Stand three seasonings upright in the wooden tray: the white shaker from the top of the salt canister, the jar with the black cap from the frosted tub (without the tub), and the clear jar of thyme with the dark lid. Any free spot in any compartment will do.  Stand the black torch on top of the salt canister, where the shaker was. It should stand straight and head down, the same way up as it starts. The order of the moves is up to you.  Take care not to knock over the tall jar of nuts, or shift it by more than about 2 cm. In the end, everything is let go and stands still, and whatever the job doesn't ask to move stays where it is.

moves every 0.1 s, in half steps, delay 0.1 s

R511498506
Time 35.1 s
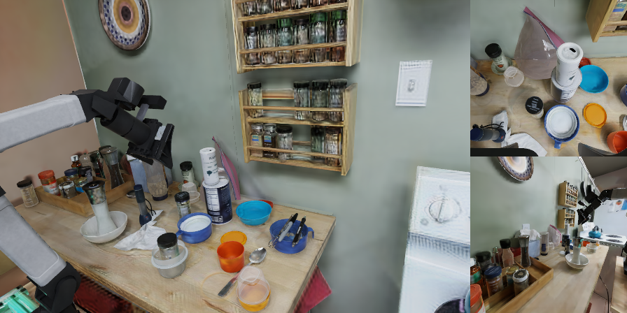C521 R448573436540569561583501444075

R520498512
R542494526505500497500
R559498535507500493500
R569494543512498490500
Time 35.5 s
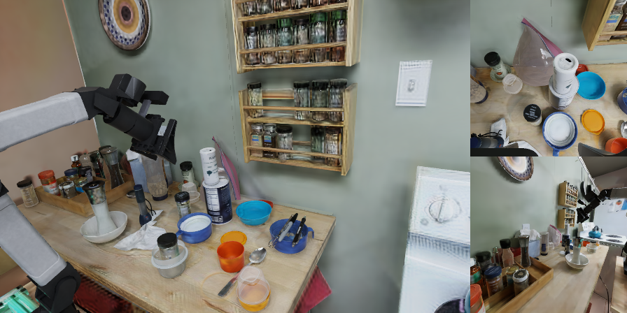C521 R454570440544564563582501443075

R573488546514496488500
R567494545514494488500
R559504542512494492500
R543520530507494495500
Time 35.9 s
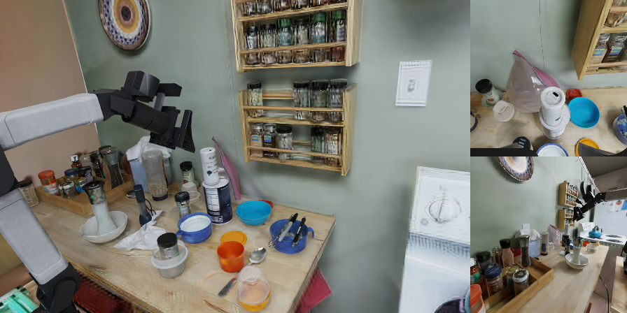C521 R467565448550550571582500442075

R532530522502494498500
R516532511
R505540505493496505500
R502544502491496506500
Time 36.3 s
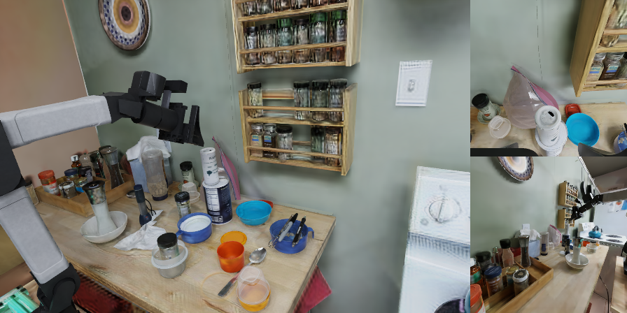C521 R470563451550546573582500443075

R504544501491498506500
R502542500493498507500
R502542500493498507500
R502540498493498507500
R502530498493498505500
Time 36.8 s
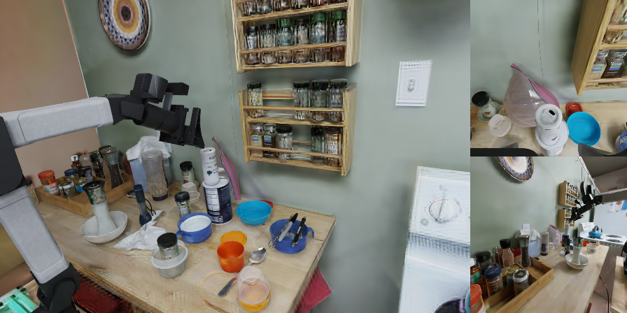C521 R470567451549548573583500444075

R500514498
R498504498
hold
hold
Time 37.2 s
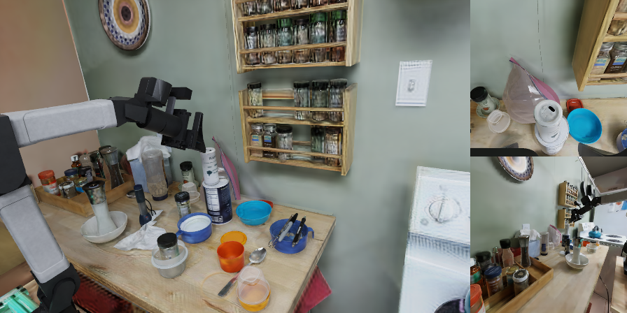C521 R470569451548550572583500445075

hold
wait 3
R504506509
R509514520
R520530536
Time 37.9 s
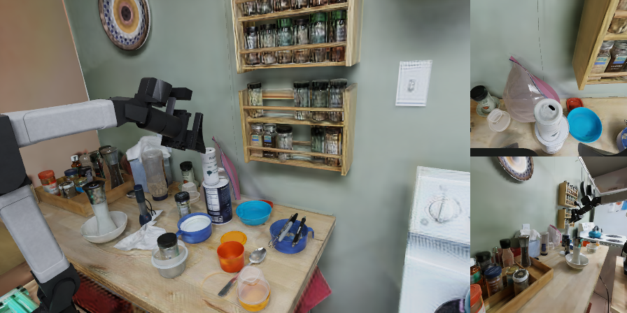C521 R470569451548550572583500445075

R527542550
R533550555
R532548559
R528534556
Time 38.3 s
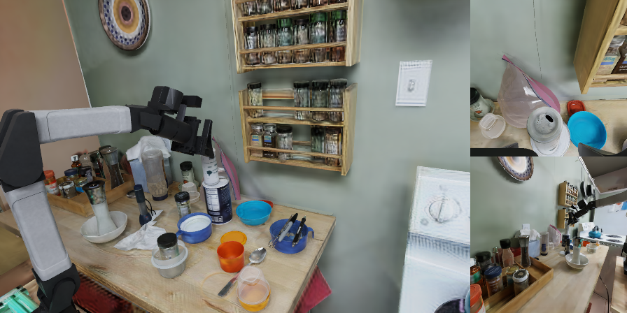C521 R477580459547552571583501445075

R523520553
R518500546507500495500
R517484542509500494500
R510472534509502494500
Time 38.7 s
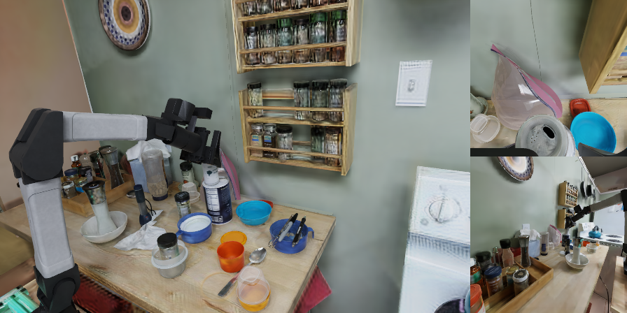C521 R479586463546554571584501445075

R507468530507502493500
R503468525507502493500
R504468523507502495500
R506470521507502495500
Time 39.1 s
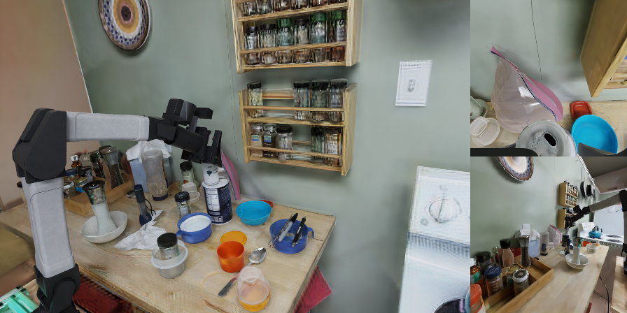C521 R479586463546553571584501446075

R506470521507502495500
R503478517505502495500
R502488511
R501496504
